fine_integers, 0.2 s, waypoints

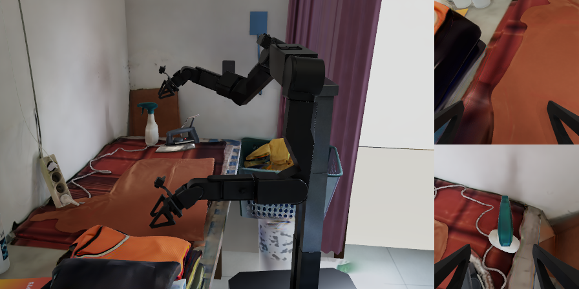R 611 -601 257, 77 6 -63, 9 -100 1, 73. L 607 288 59, 83 12 -55, 5 -99 -14, 99. Base. Camera 503 1588 787, -7 -94 -34, -100 8 0
61053,-60063,25681,-28053,-1301,-13384,7314,60711,28817,5909,-26397,347,-14093,9937,0,0,0

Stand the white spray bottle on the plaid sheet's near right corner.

62516,-60856,24858,-28132,-1284,-13521,6959,60711,28816,5910,-26397,347,-14093,9913,-6,-4,2
